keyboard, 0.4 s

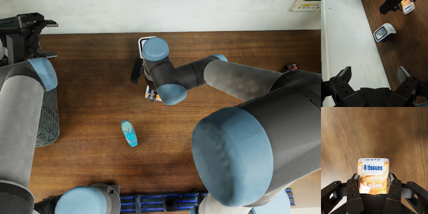R -2 835 401, 0 100 -1, 20 1 98, 45. L -301 557 435, 56 60 57, -25 78 -57, 85. Camera 894, 2 93 37, 100 -2 0

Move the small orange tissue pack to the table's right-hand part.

R> d92 f2 w85 e25 x40
